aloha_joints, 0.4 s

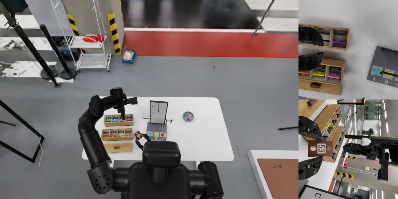R joints 9 -16 48 -109 5 6 -10, 362 130 125, 77 63 -15, 64 -76 11, 44. L joints -114 30 -140 -79 58 35 -53, 506 262 135, -12 -5 -99, -97 -20 12, 17. Camera -123 37 1324, 57 2 -82, 4 -100 0
[-1.987, 0.518, -2.449, -1.375, 1.008, 0.613, -0.919, 0.18, 0.162, -0.287, 0.836, -1.901, 0.079, 0.099, -0.179, 0.46]

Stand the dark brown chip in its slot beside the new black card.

[-2.043, 0.511, -2.411, -1.445, 1.141, 0.749, -0.965, 0.19, 0.138, -0.209, 0.890, -1.727, 0.104, -0.113, -0.318, 0.00]
